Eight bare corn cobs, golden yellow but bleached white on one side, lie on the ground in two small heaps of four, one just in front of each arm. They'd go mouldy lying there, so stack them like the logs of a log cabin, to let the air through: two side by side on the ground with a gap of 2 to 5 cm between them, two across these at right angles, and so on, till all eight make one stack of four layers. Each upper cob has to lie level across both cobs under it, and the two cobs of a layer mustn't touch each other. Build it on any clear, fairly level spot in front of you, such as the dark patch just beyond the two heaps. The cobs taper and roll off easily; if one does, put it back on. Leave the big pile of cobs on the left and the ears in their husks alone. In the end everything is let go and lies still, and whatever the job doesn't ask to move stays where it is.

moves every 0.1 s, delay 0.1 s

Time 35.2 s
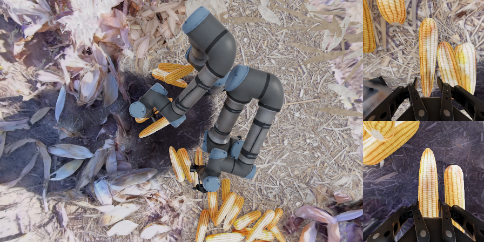C588 R461859279511599507551500414051 L530859201491598516400491502060

R500514500 L499516503
R500510500 L499515503
R500507500 L499514503
R500505500 L499513503
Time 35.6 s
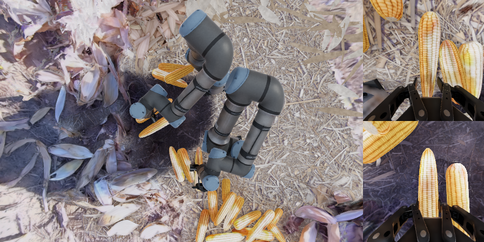C588 R461862279512599507551500414051 L530863202491598516400490502060

R500503500500500500514 L499511502
R500503500500500500514 L499509502
R500502500500500500514 L499506502500500500460
R500501500500500500514 L500503501500500500460
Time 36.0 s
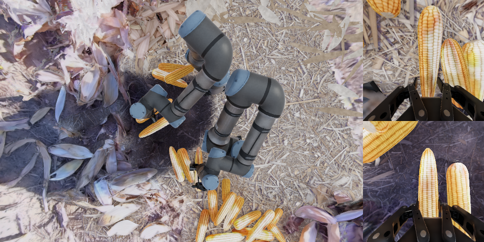C588 R461863279512599507551500414051 L530866202491598516400490502060

R500501500500500500514 L500500501500500500460
L500497500
R500490500 L500494500500500500460
R499479499 L501491500500500500461
